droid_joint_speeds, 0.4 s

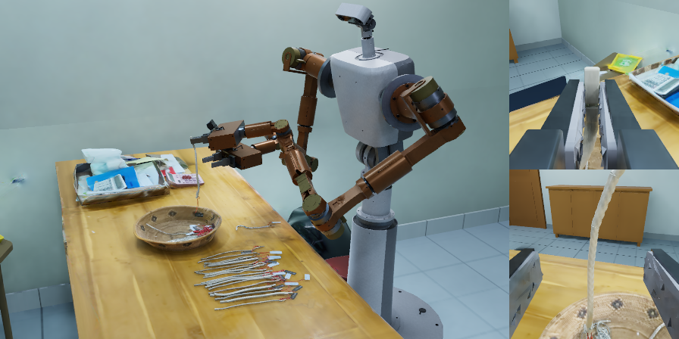R joints 117 -104 -107 -109 -31 40 26, 492 -69 264, 96 27 -4, 27 -96 1, 45. L joints 22 95 -27 -96 17 73 -66, 538 -77 341, 84 -50 -22, -51 -86 0, 5. Camera 951 1616 874, -32 -88 -34, -94 34 0

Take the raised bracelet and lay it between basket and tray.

[0.05, -0.01, 0.02, 0.05, 0.01, 0.00, 0.00, 0.65, 0.00, 0.00, 0.00, -0.01, 0.00, 0.00, 0.00, 1.00]
